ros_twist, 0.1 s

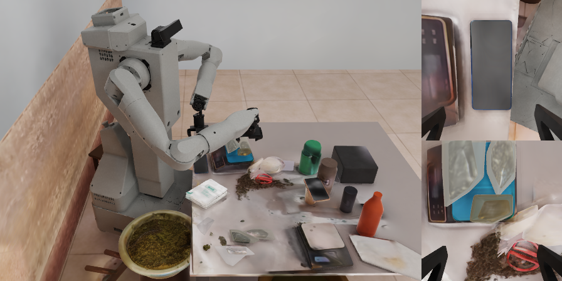R 506 98 217, -18 37 -91, 89 45 0, 89. L 233 116 123, 15 -31 -94, -90 -43 0, 88. Camera 916 -1499 1334, -29 77 -56, 93 36 0

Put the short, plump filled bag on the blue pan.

finished: true
